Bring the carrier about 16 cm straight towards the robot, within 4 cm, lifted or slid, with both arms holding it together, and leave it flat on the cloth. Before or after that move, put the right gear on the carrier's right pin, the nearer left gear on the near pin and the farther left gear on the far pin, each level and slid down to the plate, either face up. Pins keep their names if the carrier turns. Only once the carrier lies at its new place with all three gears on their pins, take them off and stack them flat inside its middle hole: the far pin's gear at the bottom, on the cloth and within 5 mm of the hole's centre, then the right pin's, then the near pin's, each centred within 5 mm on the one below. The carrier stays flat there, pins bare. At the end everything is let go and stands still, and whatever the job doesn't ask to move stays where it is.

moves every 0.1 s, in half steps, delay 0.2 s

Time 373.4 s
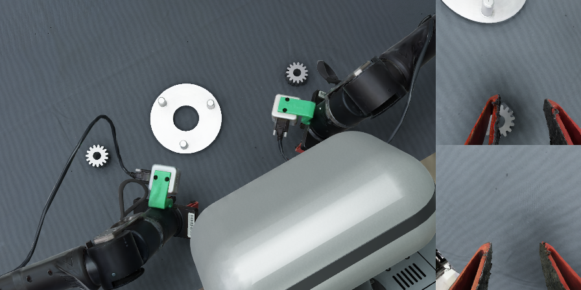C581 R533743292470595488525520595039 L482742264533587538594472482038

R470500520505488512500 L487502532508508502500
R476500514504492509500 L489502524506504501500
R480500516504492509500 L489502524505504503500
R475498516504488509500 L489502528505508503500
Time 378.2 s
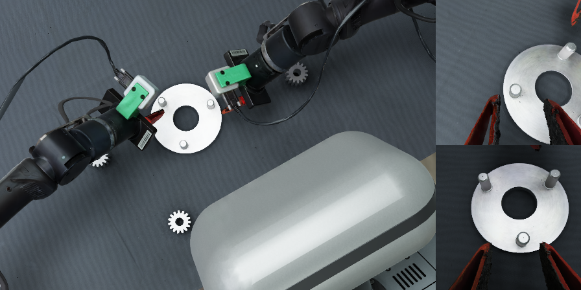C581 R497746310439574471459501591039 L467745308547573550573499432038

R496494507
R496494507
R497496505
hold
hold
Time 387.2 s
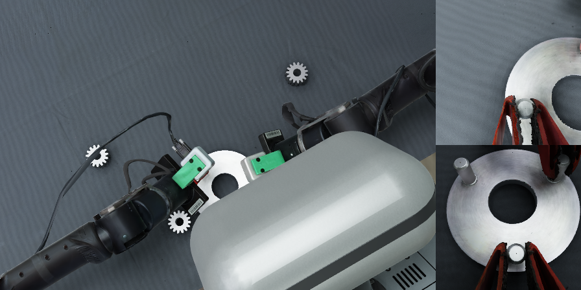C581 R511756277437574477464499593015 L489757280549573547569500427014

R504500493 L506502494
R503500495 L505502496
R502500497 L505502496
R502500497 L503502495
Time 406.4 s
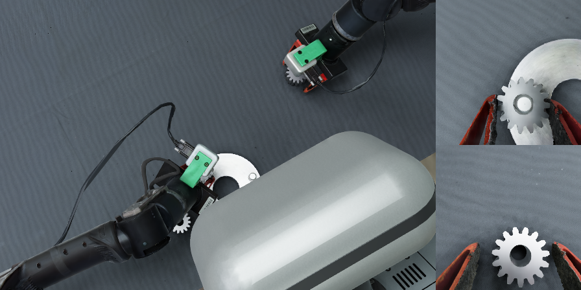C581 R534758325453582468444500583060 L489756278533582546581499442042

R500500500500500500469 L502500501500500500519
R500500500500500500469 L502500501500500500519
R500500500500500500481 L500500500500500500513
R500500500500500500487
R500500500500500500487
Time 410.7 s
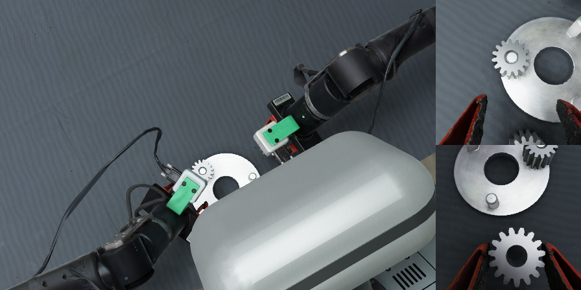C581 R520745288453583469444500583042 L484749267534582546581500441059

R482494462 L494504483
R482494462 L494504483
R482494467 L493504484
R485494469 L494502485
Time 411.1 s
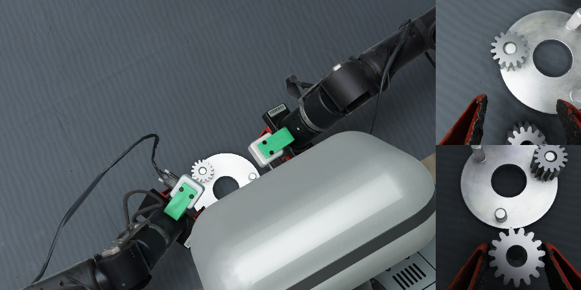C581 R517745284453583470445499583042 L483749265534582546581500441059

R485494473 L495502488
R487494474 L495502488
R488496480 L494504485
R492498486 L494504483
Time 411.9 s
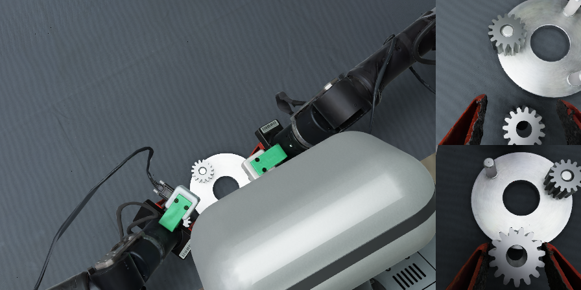C581 R514746277453583468443500582042 L481750261534582546581500441059

R493500496 L495504488
R492500498 L497504489
R494500499 L496502491
R494500499 L498504492
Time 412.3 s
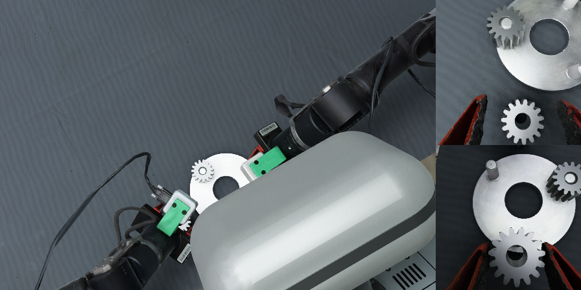C581 R514746276453583468443500582042 L480750259534582546581500441059

R494498499 L498504492
R494498499 L498506492
R495498497 L498506492
R495498497 L498508492
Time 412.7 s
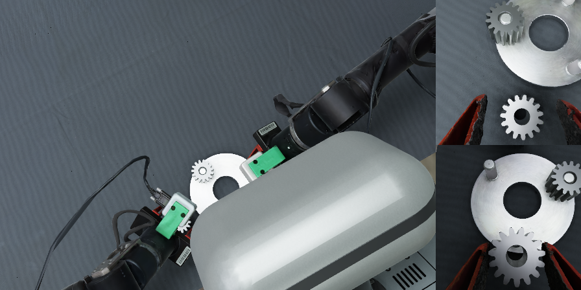C581 R514747277453583468444500583042 L480751258534582546581500441059

R495498497 L498508492
R497498498 L496508491
R497500498 L496506491
L495508493
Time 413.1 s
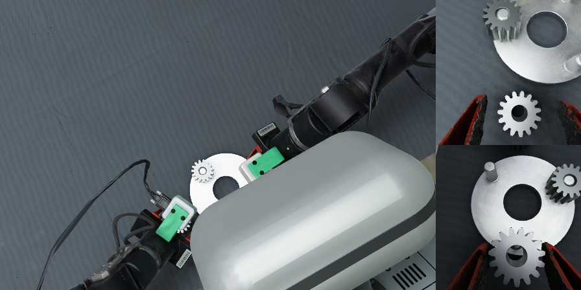C581 R513746276453582468443500582042 L480751257534582546581500441059

L496506495
L497504496
hold
hold
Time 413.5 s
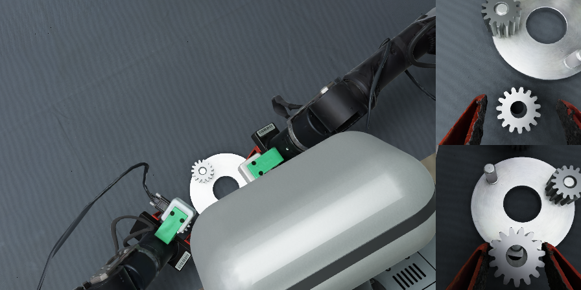C581 R513747276453582468444500583042 L479752256535582546581500441059

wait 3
R498504499
R498506499
R497506498
R497506498
R497506498
R497506498
R497506498
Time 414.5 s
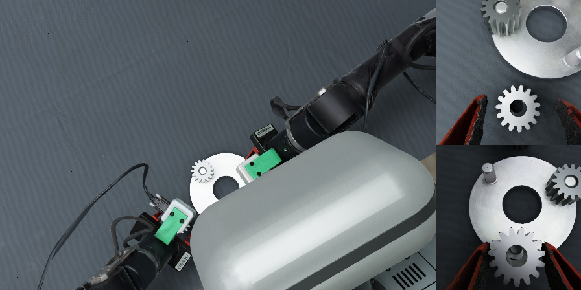C581 R512748276453582468444500583042 L479752256534582546581499441059

R498506499
R498506499
R501504498
R500504500
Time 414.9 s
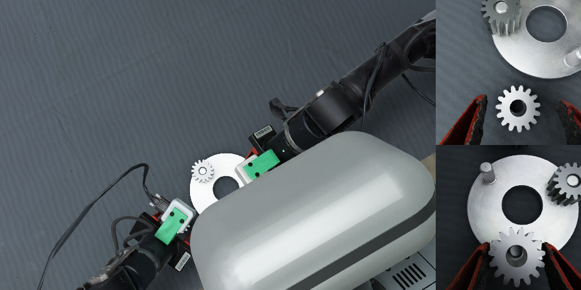C581 R512749276453582468445500583042 L479752256534582546581499441059

R500506500
R500508500
R500504500
hold
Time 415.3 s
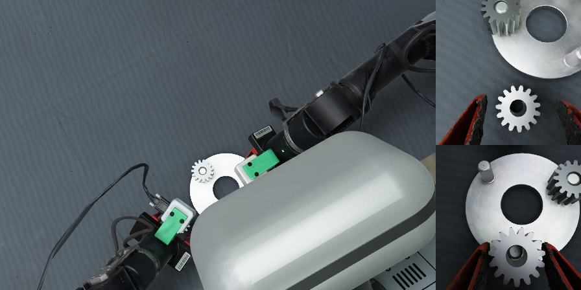C581 R512750276453582468445501584042 L479752256534582546581499441059

hold
hold
R501506498 L500504500
R503510499 L500506500
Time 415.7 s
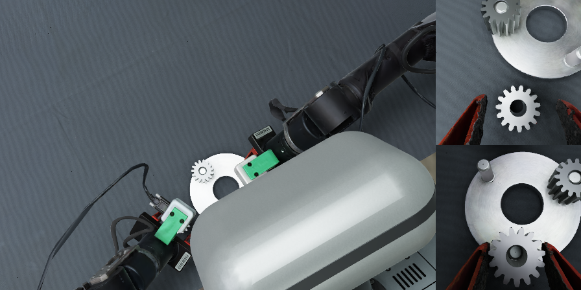C581 R512751276453582468445501584042 L479752256534582546581499441059

R500506500 L498506499
R500506500 L500506500
R502508501 L499508502
R500510500 L500508500
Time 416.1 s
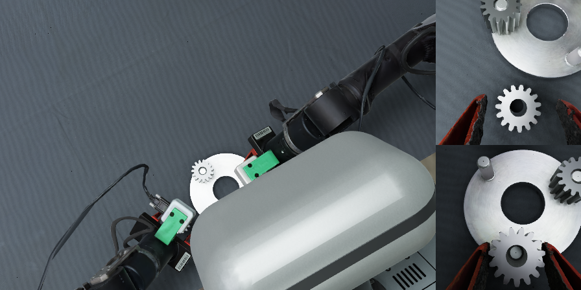C581 R512752276453582468444500583042 L479753256534582546581499441059

R500506500 L500506500
R500506500 L500506500
R500506500 L499508502
R499508502 L500508500
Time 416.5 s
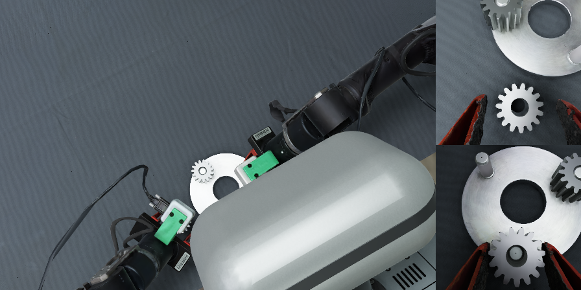C581 R512753276453582468444500583042 L479754256534582546581499441059

R499508502 L500508500
R500506500 L502506501
L502506501
L502506501
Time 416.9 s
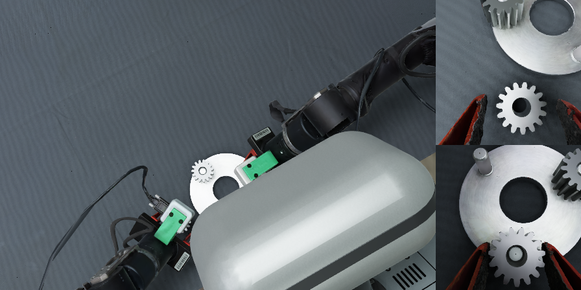C581 R512755276453582468444500583042 L478756256534582546581499441059

R499502502 L500508500
L500508500
R500504500 L500508500
L502506501
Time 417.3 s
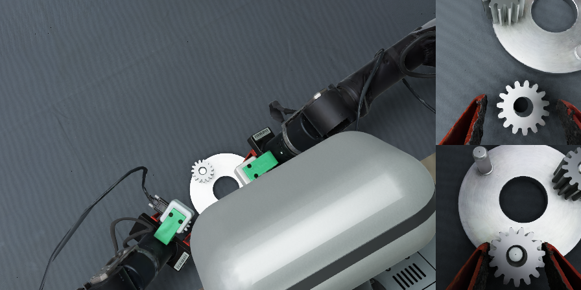C581 R512755276453582468444500583042 L478757256534582546581500441059

hold
hold
hold
hold
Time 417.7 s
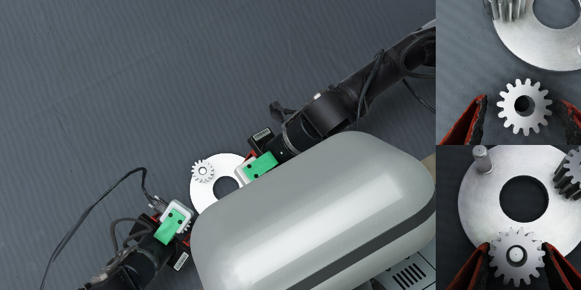C581 R512755276453582468444500583042 L478758256534582546581500441059

R499500502500498500514 L502500501500500500468
R500500500500498500514 L500500500500500500468
R500500500501500498510 L500500500500500500481
R503502504 L500500500500500500487
L500500500500500500487
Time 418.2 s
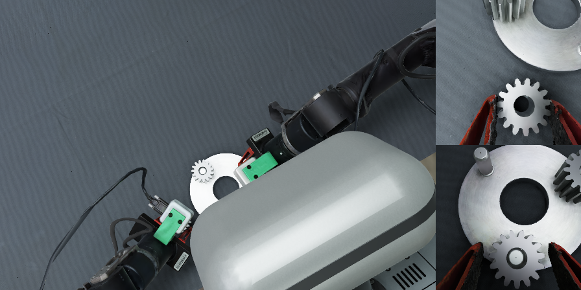C581 R511755275452582468443499582054 L478758256534582546581500441042

L500500500500500500487
hold
R502488501 L503490499
R502476501 L507480499
R500468500 L509472500
R501472498 L511470504
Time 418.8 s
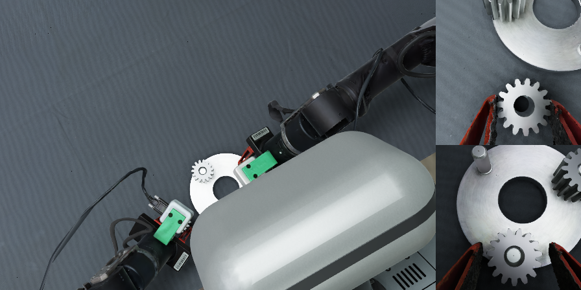C581 R511754276453582468443499582055 L478758255533583545581500442042

R504478500 L517468507
R510482503 L519466506
R513482505 L524464506
R512486507 L521466507
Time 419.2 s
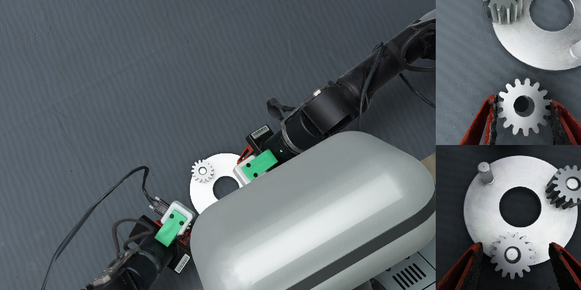C581 R511749276453582468442499582055 L479754255532583545582500442042

R517490507 L526472507
R520494509 L531474506
R524496511 L538474505
R523496513 L540474506
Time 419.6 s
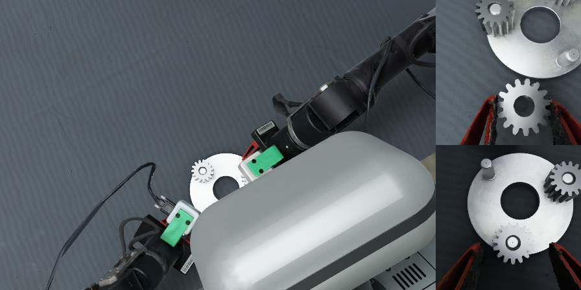C581 R514747278453582468443499582055 L482750255532584545582500442042

R525496512 L537474507
R518496508 L531480506
R520496509 L531484506
R524496511 L534488505
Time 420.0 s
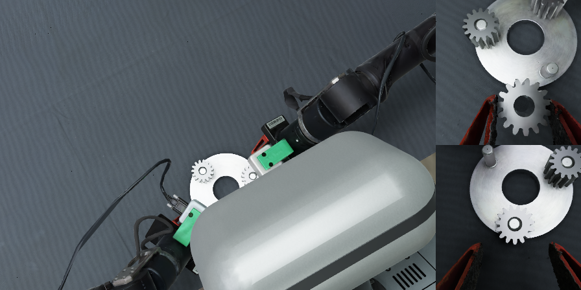C581 R518747280453583468444500583055 L487747255532583545581500442042

R528496516 L541488505
R530496517 L546488503
R524496511 L539488504
R524496511 L529492502
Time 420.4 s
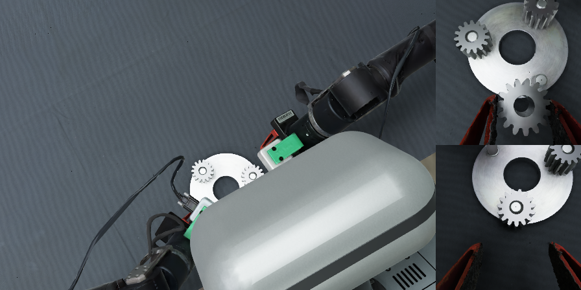C581 R522747282453582468444500583055 L491747256531583545581501442042

R522494510 L519498504
R522496510 L511500504
R520496509 L509500505
R518496508 L509500505
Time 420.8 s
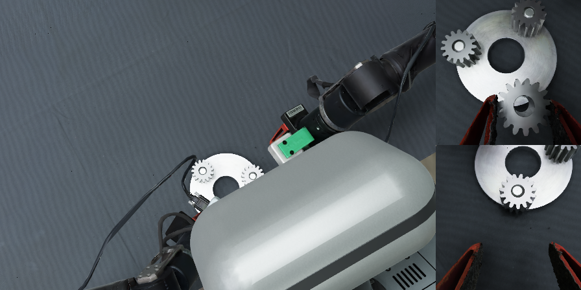C581 R526746285453583468444500583055 L495747256532583545581500442042

R517496507 L510500503
R515496506 L511498504
R511496504 L510496503
R510496503 L509496505
